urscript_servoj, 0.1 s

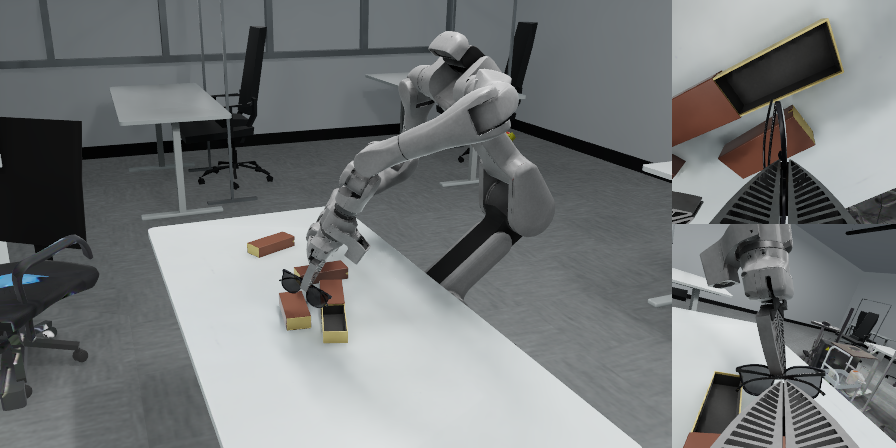R joints -60 -29 -27 -106 -3 6 25, 465 99 144, 54 82 -18, 82 -46 34, 0. L joints -55 67 129 -115 89 -38 -4, 513 184 118, 32 -32 -89, 68 73 -2, 4. Camera 983 1685 861, -32 -88 -34, -94 35 0
servoj([-1.0540, -0.4982, -0.4726, -1.8558, -0.0533, 0.1092, 0.4371]) # right
rq_move(255) # right
servoj([-0.9682, 1.1622, 2.2539, -2.0008, 1.5603, -0.6561, -0.0758]) # left
rq_move(246) # left

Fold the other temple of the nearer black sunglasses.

servoj([-1.0575, -0.4992, -0.4693, -1.8603, -0.0489, 0.1015, 0.4386]) # right
rq_move(255) # left
